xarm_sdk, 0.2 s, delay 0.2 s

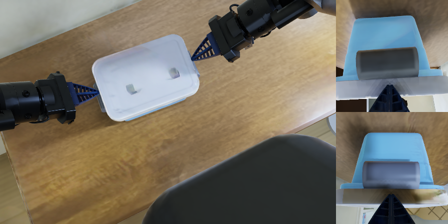R 428 -208 144, 10 75 -65, -99 9 -4, 0. L 452 67 145, -2 -76 -65, 100 -7 6, 0. Camera 145 10 853, 24 -12 -96, -44 -90 0
right.set_servo_cartesian([427.9, -208.1, 144.4, -176.4, 49.4, -92.6])
right.set_gripper_position(0)
left.set_servo_cartesian([452.5, 67.4, 144.6, 174.8, 49.3, 81.8])
left.set_gripper_position(0)

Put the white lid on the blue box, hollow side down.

right.set_servo_cartesian([426.6, -222.2, 146.1, -176.7, 49.9, -92.2])
left.set_servo_cartesian([451.8, 81.7, 145.7, 175.3, 49.9, 81.5])
